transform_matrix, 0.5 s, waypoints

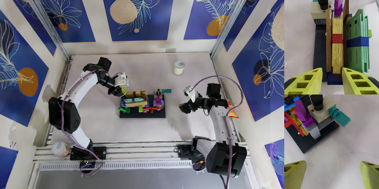R 252 -254 143, 49 53 -69, 73 -68 0, 75. L 308 93 182, -2 -65 -76, -100 3 1, 27. Camera -169 -15 949, 51 1 -86, -2 -100 -2
right matrix: 0.474 0.733 0.488 0.252 0.506 -0.680 0.531 -0.254 0.721 -0.005 -0.693 0.143; gripper: 0.075
left matrix: -0.015 -1.000 -0.024 0.308 -0.759 0.028 -0.650 0.093 0.651 0.008 -0.759 0.182; gripper: 0.027

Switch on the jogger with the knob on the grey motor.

right matrix: 0.473 0.733 0.489 0.252 0.507 -0.680 0.530 -0.254 0.721 -0.003 -0.693 0.143; gripper: 0.076
left matrix: -0.020 -1.000 -0.022 0.302 -0.737 0.030 -0.675 0.095 0.675 0.003 -0.737 0.202; gripper: 0.028
